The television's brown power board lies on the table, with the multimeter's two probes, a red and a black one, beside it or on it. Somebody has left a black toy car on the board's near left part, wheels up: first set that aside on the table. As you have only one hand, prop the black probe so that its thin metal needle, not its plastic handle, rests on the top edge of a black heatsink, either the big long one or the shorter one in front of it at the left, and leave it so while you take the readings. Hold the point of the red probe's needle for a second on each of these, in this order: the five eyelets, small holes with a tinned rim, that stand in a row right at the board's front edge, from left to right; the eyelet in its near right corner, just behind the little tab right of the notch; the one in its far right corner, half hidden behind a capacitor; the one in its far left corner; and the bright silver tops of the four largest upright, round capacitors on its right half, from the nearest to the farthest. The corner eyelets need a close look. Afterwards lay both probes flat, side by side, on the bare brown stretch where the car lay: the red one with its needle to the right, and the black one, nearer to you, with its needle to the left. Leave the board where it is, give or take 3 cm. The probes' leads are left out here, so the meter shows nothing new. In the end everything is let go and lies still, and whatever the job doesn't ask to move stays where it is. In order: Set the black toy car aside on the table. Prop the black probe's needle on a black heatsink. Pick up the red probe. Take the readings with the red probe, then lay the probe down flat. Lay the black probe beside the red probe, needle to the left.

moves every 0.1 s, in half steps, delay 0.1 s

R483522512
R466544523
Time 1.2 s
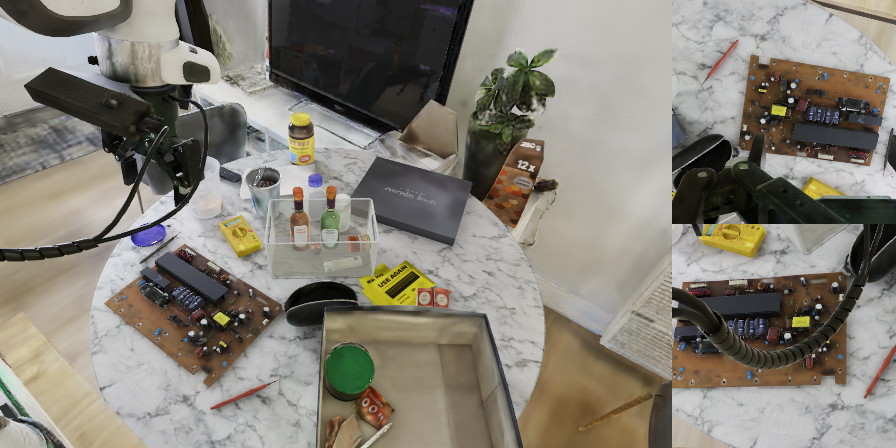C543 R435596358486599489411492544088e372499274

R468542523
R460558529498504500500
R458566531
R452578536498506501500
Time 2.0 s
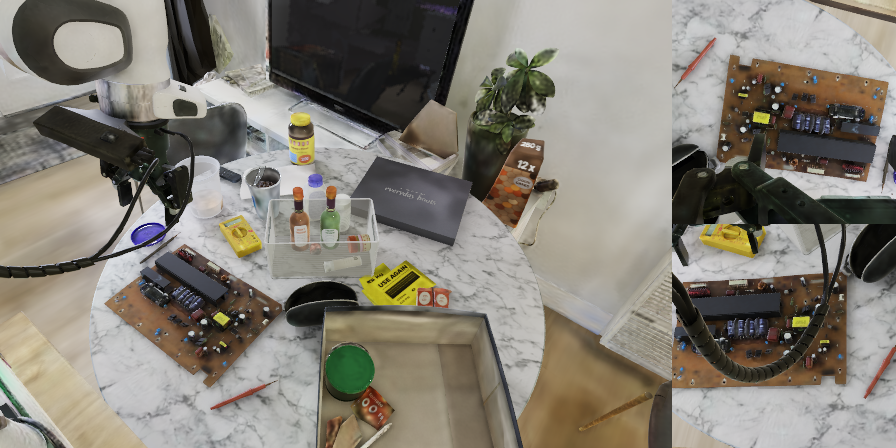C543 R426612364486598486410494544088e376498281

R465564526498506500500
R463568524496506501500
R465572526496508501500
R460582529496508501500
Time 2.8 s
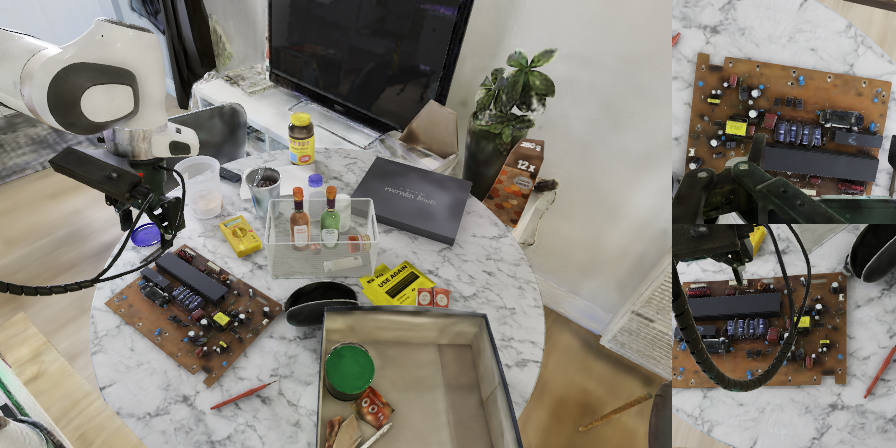C543 R417633370486597482411496546088e384497296

R466566523496508501500
R466572523496506501500
R467574525496506501500
R466582531496508501500
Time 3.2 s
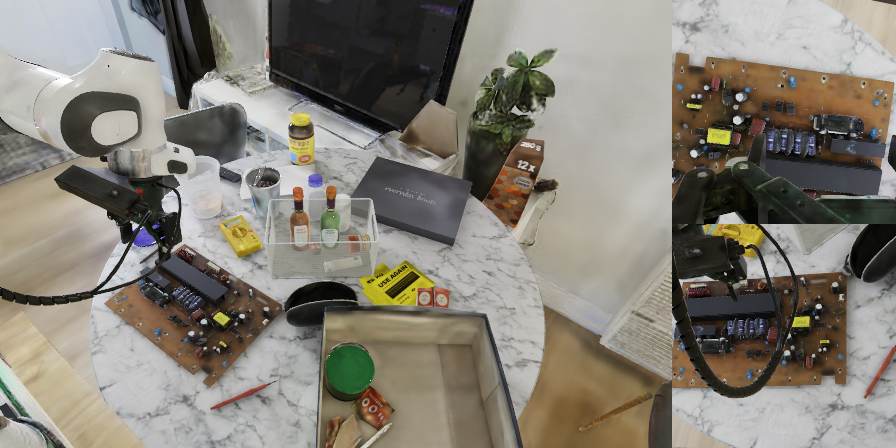C543 R413643372486597480412497547088e388499305

R471566528496506499500
R470570530496506501500
R472576532496506499500
R471584534494506499500
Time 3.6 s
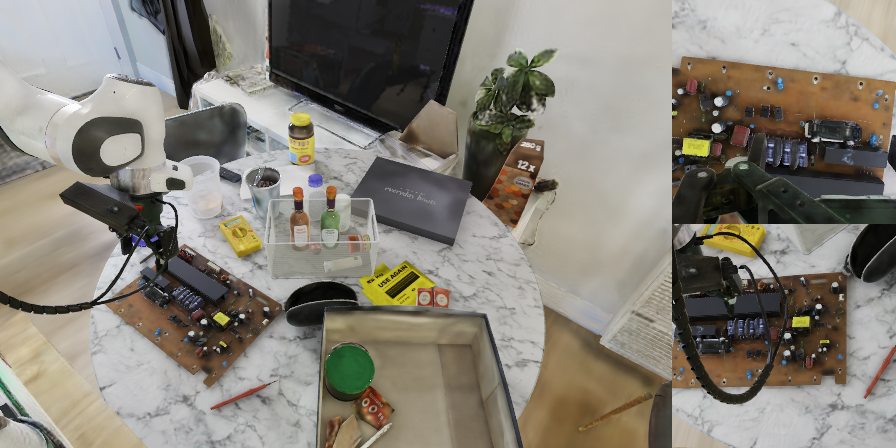C543 R408654375485596478413497548088e393502315

R479566528496504499500
R482566524494504499500
R486560523
R486556523
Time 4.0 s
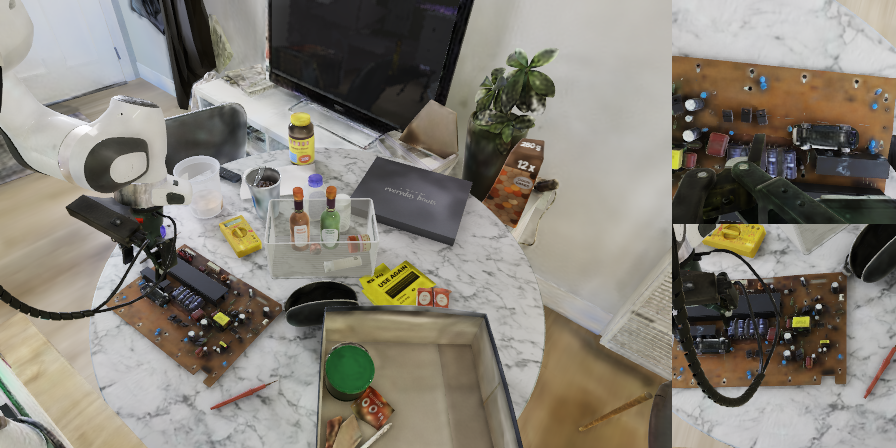C543 R404664377483596477413497550088e397506325

R489550522
R489544518497502497500
R494536515
R497530514
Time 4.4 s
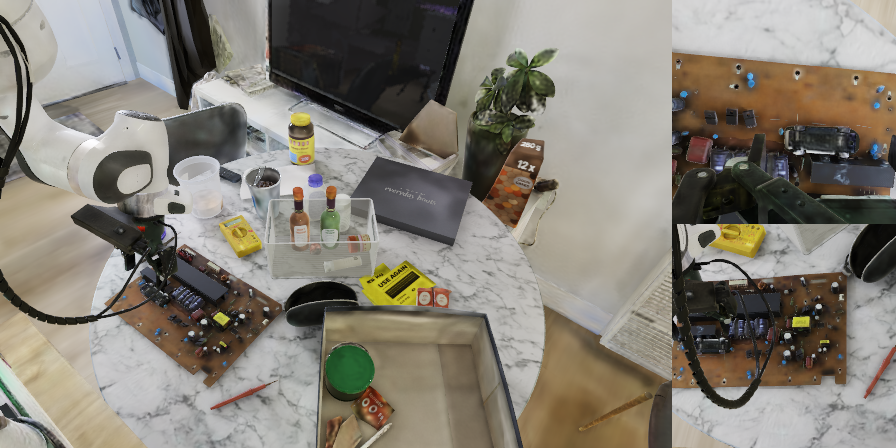C543 R402670379483595476414498551088e399510331

R497526514
R499524512
R500522510
R500522510
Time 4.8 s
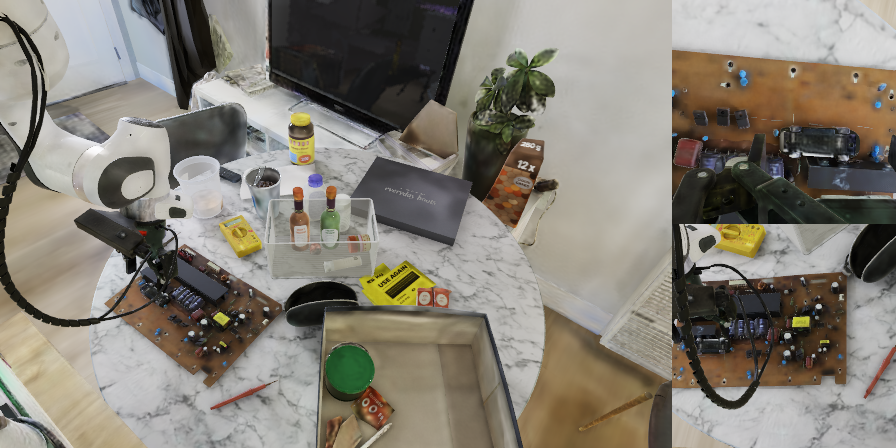C543 R401674380483595475414498551088e401513334

R502518509
R502514509
R504508507
R504504507
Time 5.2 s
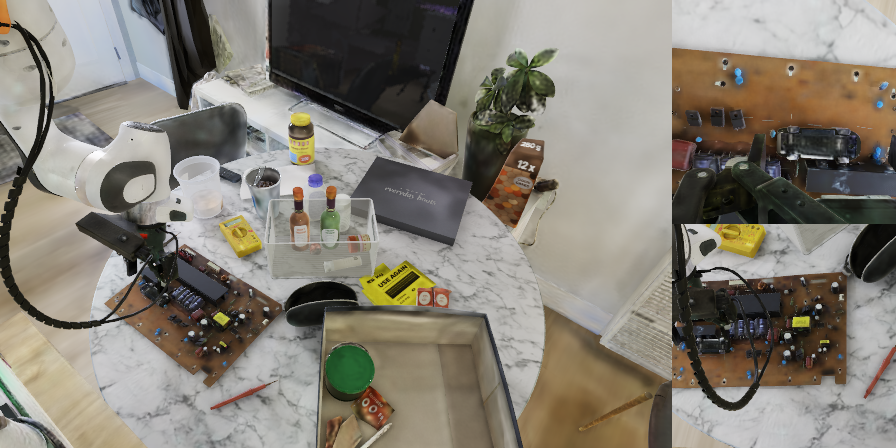C543 R401676380483595475414498551088e401514336

R505502505
R505502505
R503502503
R503502503
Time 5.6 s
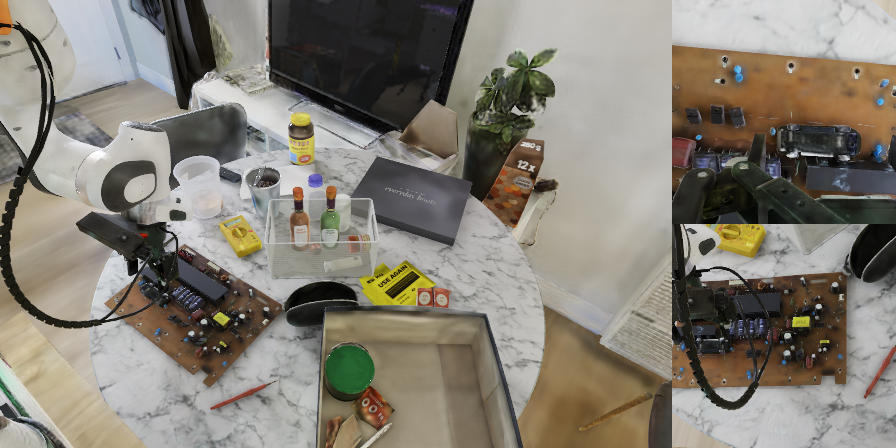C543 R401676381484595475414499551088e401515337

hold
hold
hold
hold
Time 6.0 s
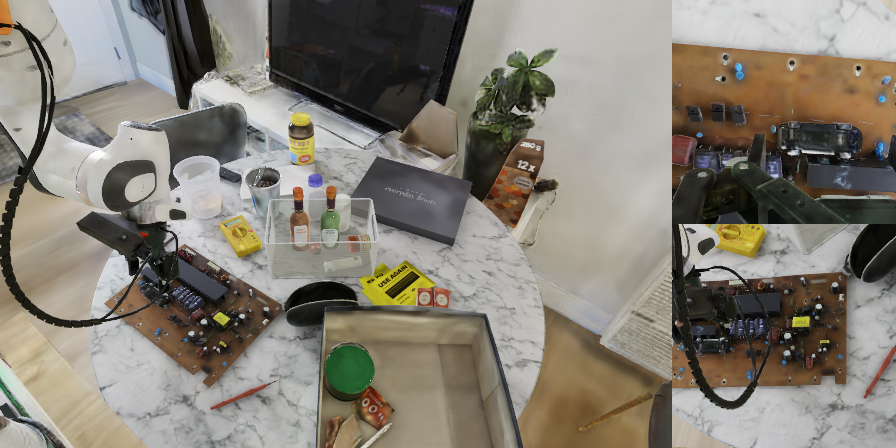C543 R401677381484596475414499551088e401515337

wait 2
R498506500486498505500
R497512497474496512500
R495522497465492518500
R496530501460492521500
R498536501464492520500
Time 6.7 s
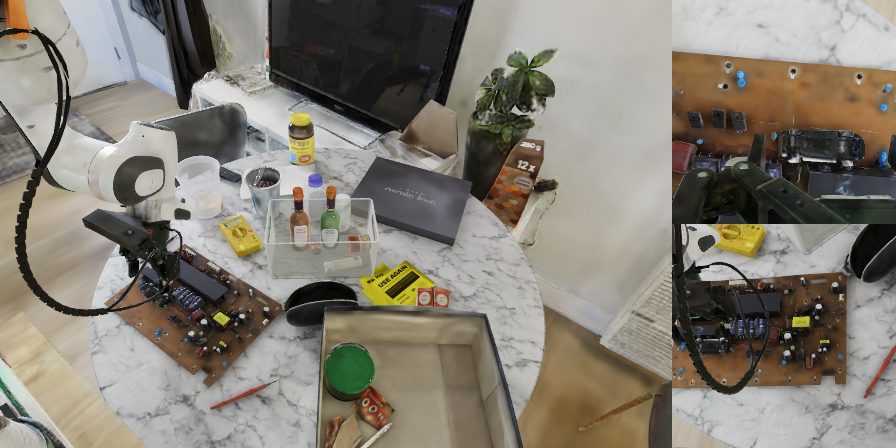C543 R401678380481592465413501550088e403518340

R498538501473492520500
R498532501480492516500
R498524500487494513500
R498516500491494510500
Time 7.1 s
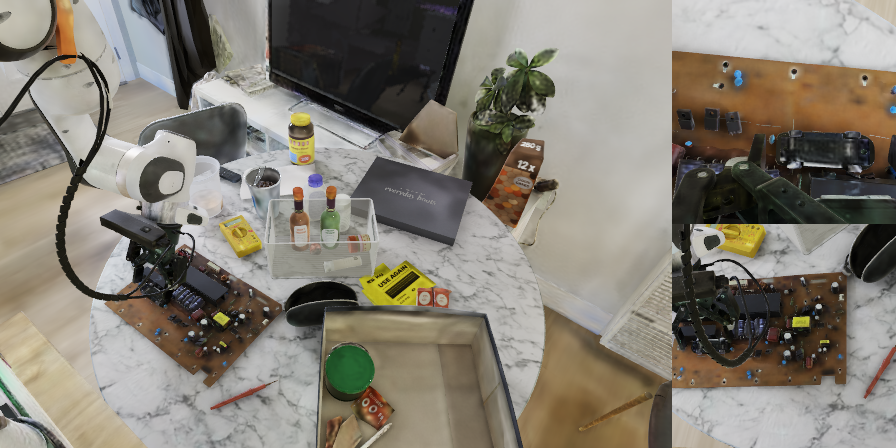C543 R401683380476585453413502549088e406526348

R499506498494494509500
R499502498496494509500
R497498495496496507500
R497498495496496507500
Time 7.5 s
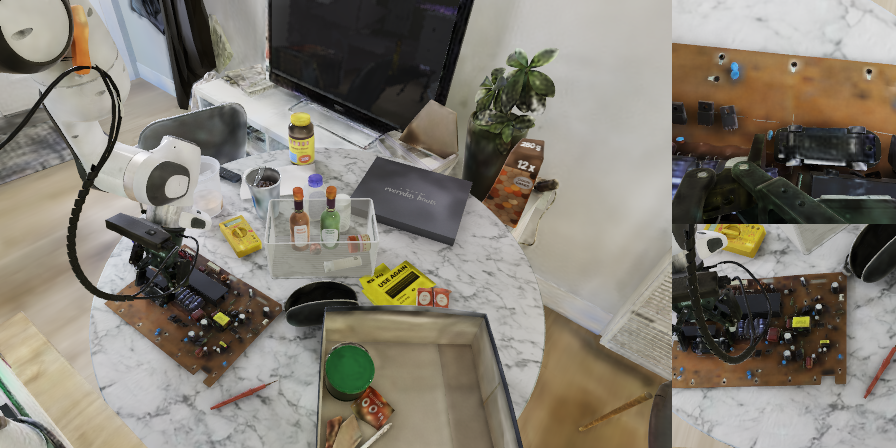C543 R401686381476584452412502548088e407530350

R497498495496496507500
R497496495496496507500
R497496495496496507500
R497496495496496507500
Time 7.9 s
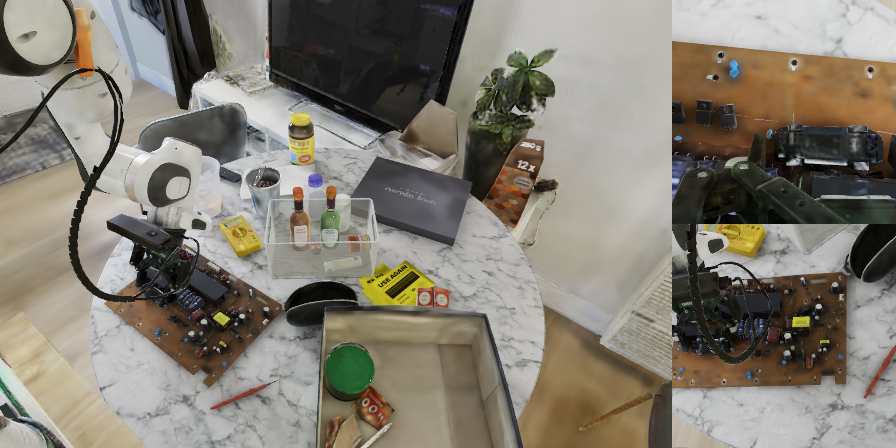C543 R401687381475584451412502548088e407531351

R497496495498496508500
R497496495499496506500
R497496497499496506500
R497496497499496506500
R497496497499496506500
R497496497499496506500
R497496497499498506500
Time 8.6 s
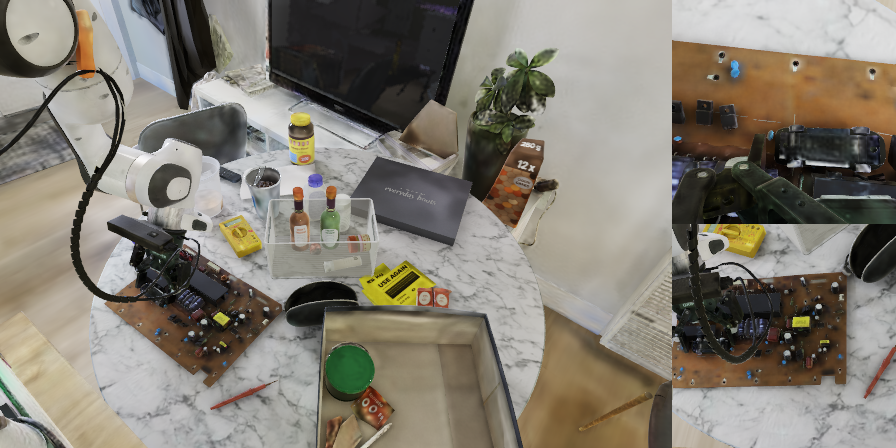C543 R401687380475583451412502547088e408531351

R498496500
hold
hold
hold
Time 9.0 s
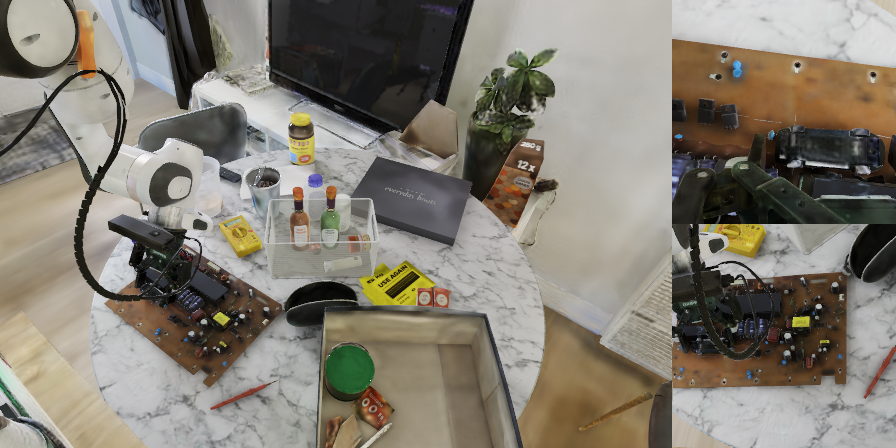C543 R401687380475583450411501546088e408531351

hold
R496500501
R496500501
R496500501
